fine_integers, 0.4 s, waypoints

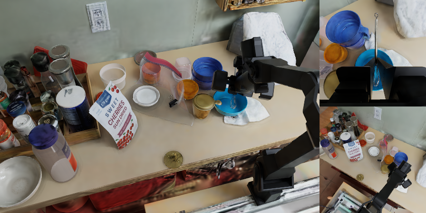R 320 -51 75, 53 -10 -84, -37 -92 -12, 4. Camera -194 347 712, 62 -16 -77, -25 -97 0
32033,-5120,7503,-29396,6281,-8732,400

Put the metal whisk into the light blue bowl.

32298,-4770,4869,-29646,9215,-8948,0
